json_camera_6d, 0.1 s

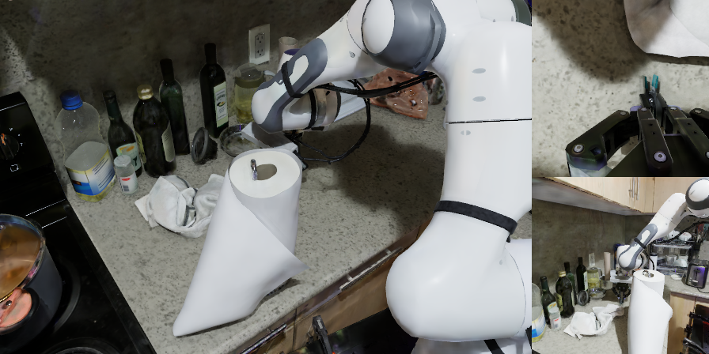R 35 15 1191, -11 81 58, -76 -44 47, 13. Camera 846, 0 -73 -69
{"arm": {"position": [0.035, 0.015, 1.191], "rotation": [-0.634, 0.390, -0.667, -0.765, -0.443, 0.467], "gripper": 0.013}}

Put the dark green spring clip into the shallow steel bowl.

{"arm": {"position": [0.043, -0.036, 1.153], "rotation": [-0.634, 0.386, -0.670, -0.764, -0.442, 0.469], "gripper": 0.000}}
